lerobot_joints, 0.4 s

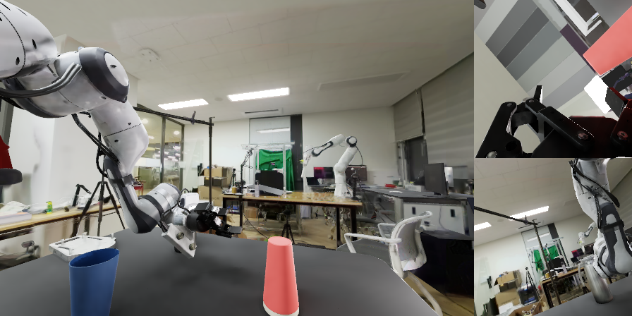R joints 37 55 -22 -100 -56 85 101, 535 -110 198, -16 -98 11, 69 -19 -70, 87. Camera 82 -324 340, 91 42 8, 42 -91 1
{"j1.pos": 36.7, "j2.pos": 54.7, "j3.pos": -22.4, "j4.pos": -99.8, "j5.pos": -55.9, "j6.pos": 85.0, "j7.pos": 101.3, "grip.pos": 100}

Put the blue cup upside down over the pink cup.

{"j1.pos": 38.6, "j2.pos": 49.3, "j3.pos": -17.0, "j4.pos": -104.6, "j5.pos": -55.1, "j6.pos": 83.2, "j7.pos": 87.4, "grip.pos": 100}
